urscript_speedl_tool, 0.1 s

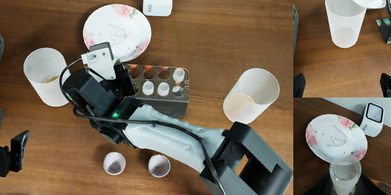R -50 697 369, 2 47 88, 95 -29 13, 28. L -264 660 191, 18 64 75, 97 0 -23, 86. Camera 856, 4 92 38, 100 -4 0

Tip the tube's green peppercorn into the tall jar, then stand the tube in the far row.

speedl(in_tool([-0.011, -0.020, 0.006, 0.00, 0.00, 0.00]), a=5) # right
rq_move(194) # right
speedl(in_tool([0.000, 0.000, 0.000, 0.00, 0.00, 0.00]), a=5) # left
rq_move(31) # left
